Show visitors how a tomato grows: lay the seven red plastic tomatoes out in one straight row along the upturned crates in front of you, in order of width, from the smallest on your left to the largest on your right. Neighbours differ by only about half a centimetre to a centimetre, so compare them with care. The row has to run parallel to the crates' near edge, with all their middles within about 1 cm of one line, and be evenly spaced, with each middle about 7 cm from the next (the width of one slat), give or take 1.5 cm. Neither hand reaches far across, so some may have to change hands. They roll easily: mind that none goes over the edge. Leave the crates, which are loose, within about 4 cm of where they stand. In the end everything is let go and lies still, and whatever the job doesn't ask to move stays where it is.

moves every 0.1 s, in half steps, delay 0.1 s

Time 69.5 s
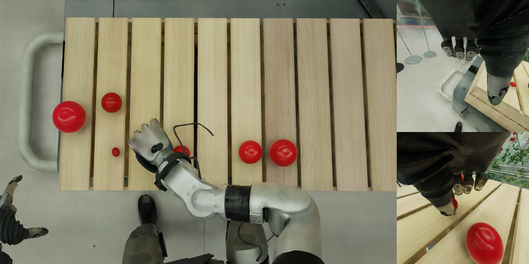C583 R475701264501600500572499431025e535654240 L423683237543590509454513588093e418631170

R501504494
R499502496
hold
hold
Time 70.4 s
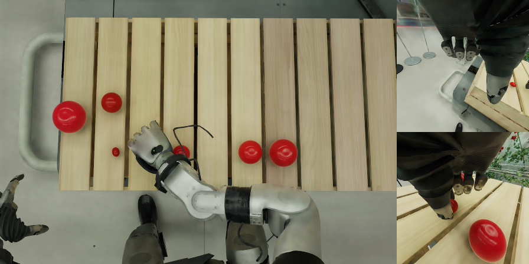C583 R475702263501600499572499431048e536654240 L424683240541591508457511589088e416631173

R515434507502504499527 L511514546498512514500
R512436506503502500513 L504514529497506510500
R526444505501506502500 L505516526494508509500
R549450509501512502500 L505514531495510511500
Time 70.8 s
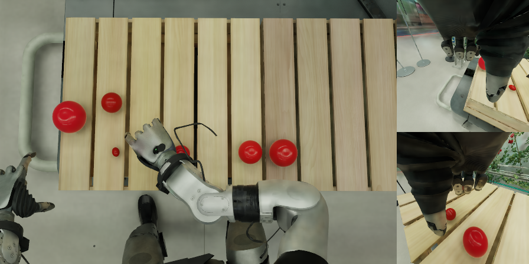C583 R477693263502600499571498430081e539651242 L426683249534594506465507593086e411630186

R551452509501514502500 L505512531495510511500
R555462507502514503500 L500522517492506509500
R564470510502516503500 L501532512487506509500
R577472513501518502500 L501528519491510514500
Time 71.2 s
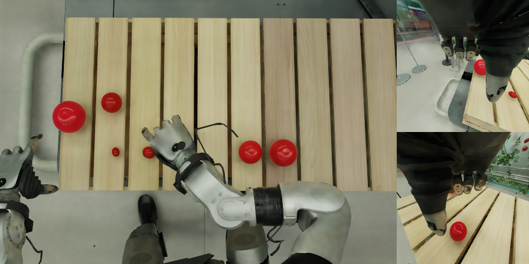C583 R488687264502600498565497424081e547647241 L429683257530595505472504596086e410629195

R546476509502510503500 L496516515493508515500
R546484506501512502500 L496512518496508515500
R560488508501514502500 L498506528499508516500
R580490511501518502500 L502502540502512516500
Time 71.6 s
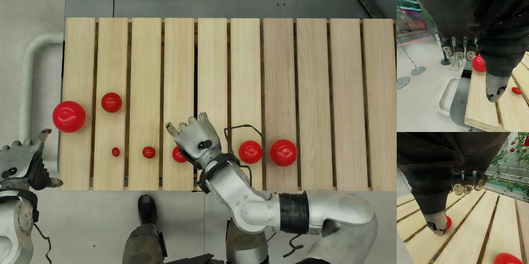C583 R498685265502600499559498419081e556644236 L430686260524597500477506597086e410637198

R551488509502512503500 L497504527499508513500
R547490510501512504500 L499504526499508513500
R560492511501514502500 L502500533501510512500
R580496511500518500500 L505498544502512513500
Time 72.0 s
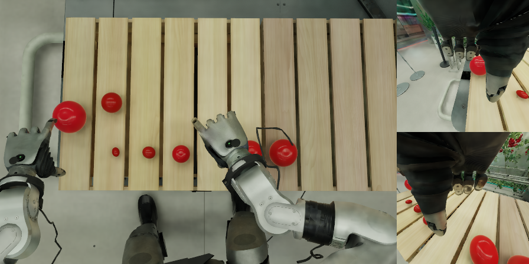C583 R510684266501600499551498414081e563639231 L431687266519598498483505598086e411641203

R550494511501510502500 L500500530501510512500
R550494511502512503500 L500500530501510512500
R564496513501514502500 L502498536502510513500
R587498513500520500500 L504496546505512514500
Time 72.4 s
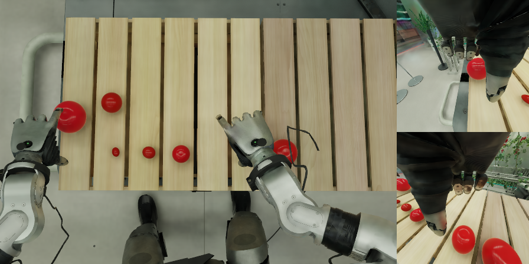C583 R520684267501600499544498410081e568633225 L433689271513599497489505599086e413644207

R558494515501514502500 L498496531504508512500
R555494514501514502500 L498496524503506510500
R568494515503516500500 L499492523503506508500
R584496513502518499500 L500490527505506506500
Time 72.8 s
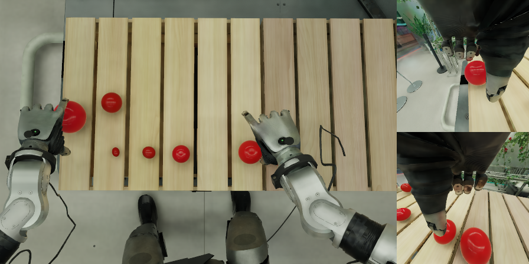C583 R531684268500600498535498407081e571627221 L434690275508600496494504600086e414646211

R559494513502514499500 L498490521505504506500
R549494513503512500500 L500490520504504505500
R548496512502512499500 L500490520504504505500
R551496509500512497500 L500488520504504505500
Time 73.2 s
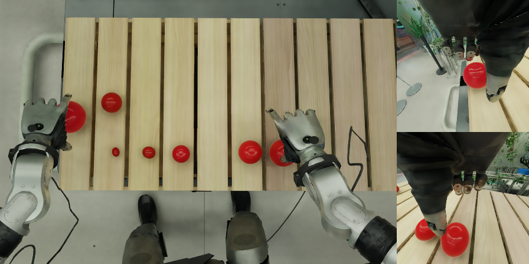C583 R541684269500600499528499404081e572622218 L434690278506600496497504600086e415646213

R543494511502510499500 L499488518504504505500
R537496510500508500500 L497488517505502504500
R533496508502508499500 L499488516505502504500
R530496508500508497500 L499486516505502504500
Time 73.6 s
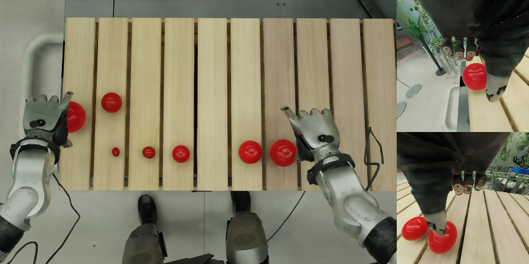C583 R546684270500600499524499403081e572620217 L435690279504600495498505600086e416647215

R526496505500506497500 L499484516505502504500
R525496507500506497500 L498486514505502504500
R525496507500506497500 L498486514507502502500
R526496505500506497500 L498486514507502502500
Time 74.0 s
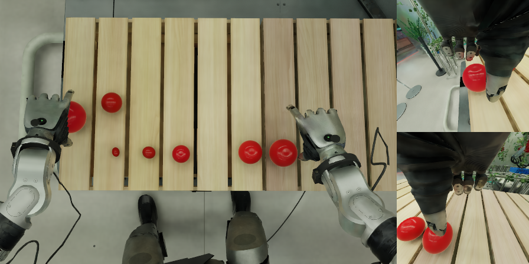C583 R549684270500600499522499402081e573620217 L435691280503600495499505600086e416647215

R524496505 L501484514506500501500
R519496506 L499486513
R516494505 L499490508
R514494505 L496490508
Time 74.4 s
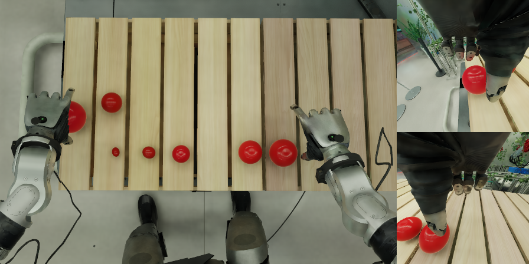C583 R550684270500600499521499402081e573619217 L435690280503600496500504600086e416647216

R514496505 L498490507
R514496505 L498492507
R511498505 L498494504
R507498502 L498496504
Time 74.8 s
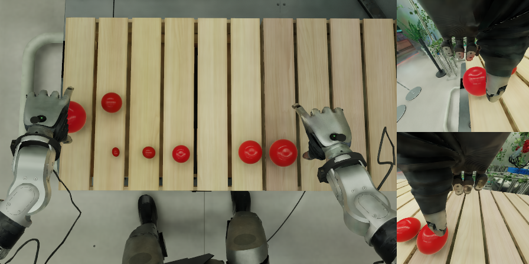C583 R551683271500600499520499402081e573619217 L435689281502600497500503600086e416647216

hold
hold
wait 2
L496514501
L494524502
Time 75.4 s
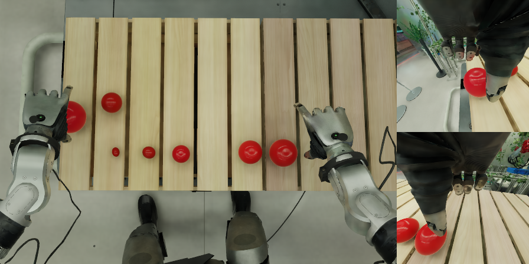C583 R552683271501600499520499402081e573618217 L434689282502600498499502600086e416647216

L493530500
L494530499
L493526498
L496522498
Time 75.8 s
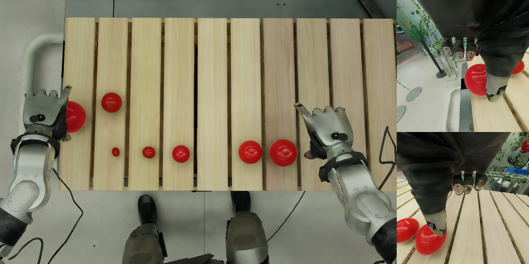C583 R552683271501600499520499402081e573618217 L433693282502600499499501600086e417648216

L498520497498502501500
L499520496
L499520496
L499518496
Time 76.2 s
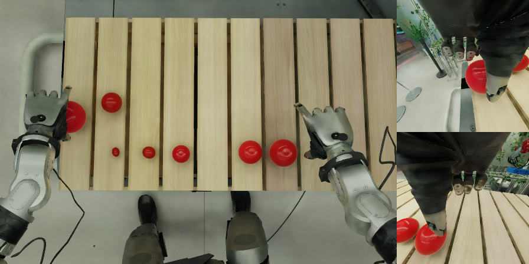C583 R552683271501600499520499402081e573618217 L432695283502600499499501600086e418649216

L499516496
L499512496
L501510494
L502508493
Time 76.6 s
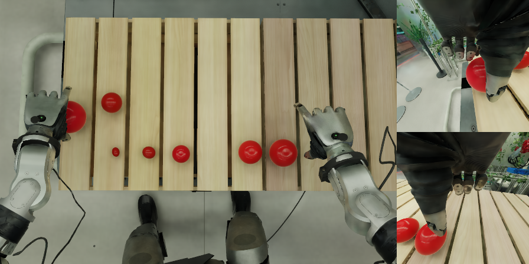C583 R552683271501600499520499402081e573618217 L431696283502600499499501600086e418649216

L504508495
L504506495
L504506495
L502506496
L502504496
hold
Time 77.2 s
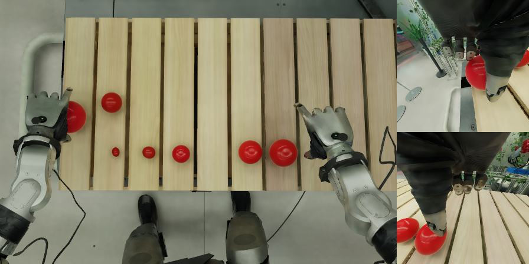C583 R552683271501600499520499402081e573618217 L432697282502600498500502600086e418650216

hold
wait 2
L500500500500500500460
L500500500500500500460
L500500500500500500460
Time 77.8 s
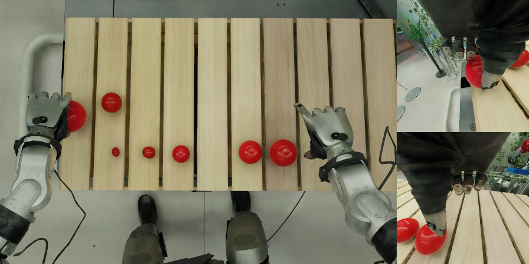C583 R552683271501600499520499402081e573618217 L432697282502600498500502600061e418650216

L500500500500500500460
L500500500500500500460
L500500500500500500460
hold
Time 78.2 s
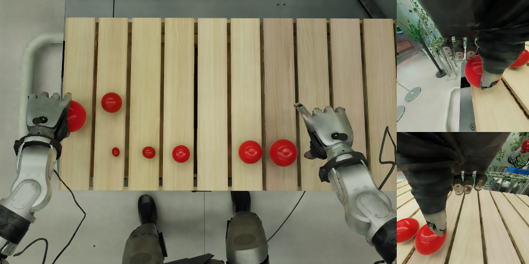C583 R552683271501600499520499402081e573618217 L432697282502600498500502600060e418649216

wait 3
L504476499
L510450500500504500490
L538436502502512499490
L564436503503518498490
L579454499502520499490
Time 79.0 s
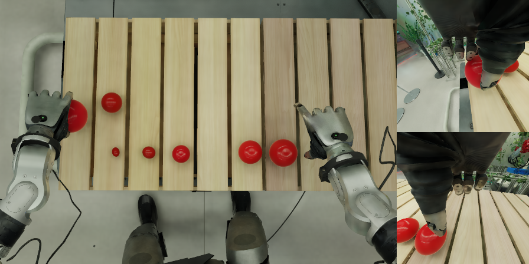C583 R552683271501600499520499402081e573618217 L436691281502600497505503600060e417647216

L582468500503522500490
L583478499503522500490
L554484500504514502490
L554488500504514502490
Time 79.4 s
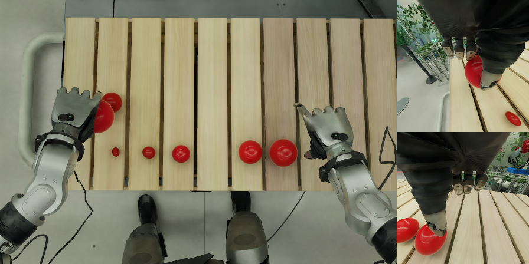C583 R552683271501600499520499402081e573618217 L450686281502600496517503598060e419648220

L564490500504518502490
L582488500503524500490
L556490501503516500490
L556494501501516502490
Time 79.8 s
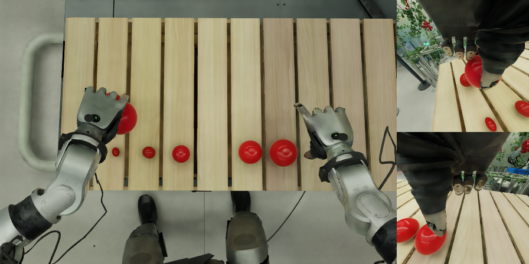C583 R552683271501600499520499402081e573618217 L462685280502600496528503596060e423650224

L566494499501518502490
L582494500504522502490
L553496501504514502490
L553498501504516502490
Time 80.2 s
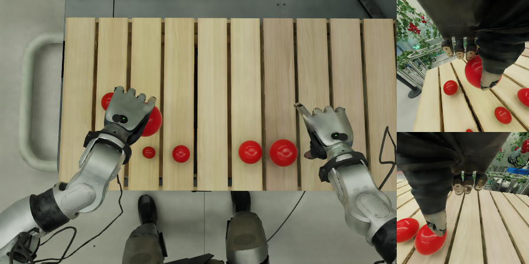C583 R552683271501600499520499402081e573618217 L474684279502600496539503592060e428652229

L564500500503518500490
L582500500503524500490
L556500501502516503490
L556502501502516503490
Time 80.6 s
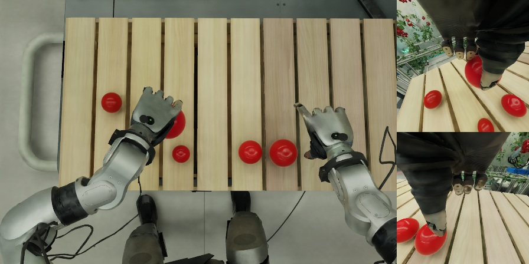C583 R552683271501600499520499402081e573618217 L485685279502600496548503587060e435654233

L567506500504518502490
L582508500503522500490
L554506503504516502490
L547514503503514500490
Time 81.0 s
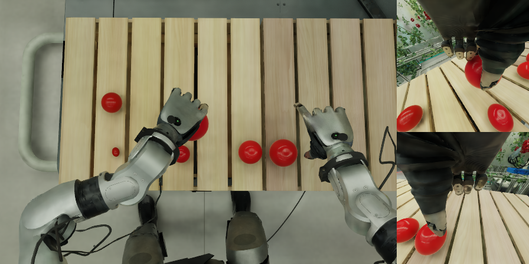C583 R552683271501600499520499402081e573618217 L496686278501600496557503582060e442655236

L549520499503514500490
L552520499503516500490
L539516499503512500490
L526518501502508499490
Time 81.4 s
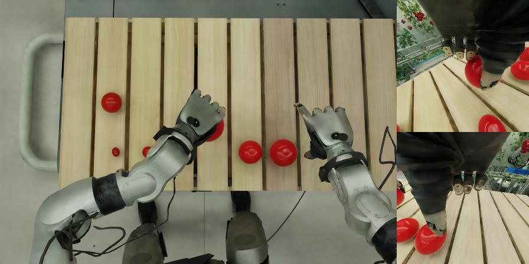C583 R552683271501600499520499402081e573618217 L503690278500600496563503578060e448655237

L519518499502506499490
L513518498
L513514498
L513508498
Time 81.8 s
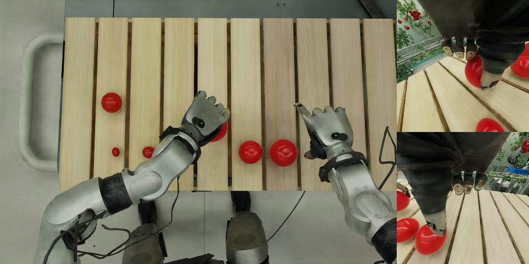C583 R552683271501600499520499402081e573618217 L505694278499600497564503577060e450656237

L513508498
L510508497
L510508497
L510506497
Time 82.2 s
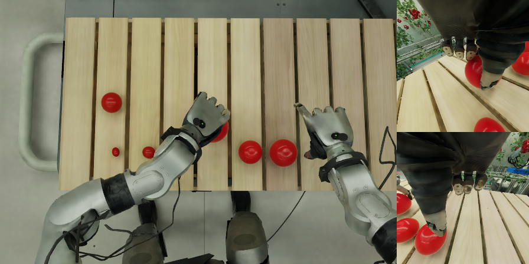C583 R552683271501600499520499402081e573618217 L506696278499600496564503577060e451657236

L510506497
L510502497
L512498499
L510498497
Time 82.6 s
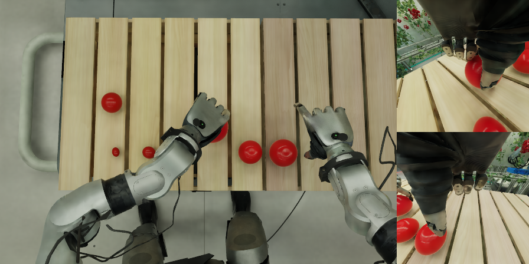C583 R552683271501600499520499402081e573618217 L506697278500600497564503577060e451658236

L509498496
L508496497
L508496497
L508498497
L506498498
